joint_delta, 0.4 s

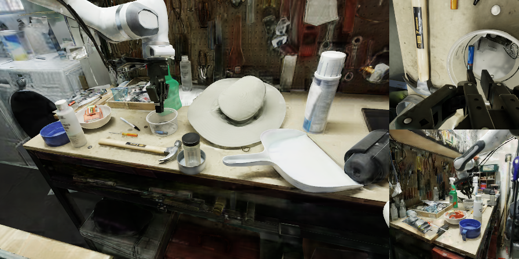R joints -27 31 5 -87 -13 103 72, 555 -288 92, -32 -4 -95, 95 -2 -32, 15. Camera -53 -614 453, 79 26 -56, 27 -96 -6

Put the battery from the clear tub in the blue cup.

R514526490536499475496501
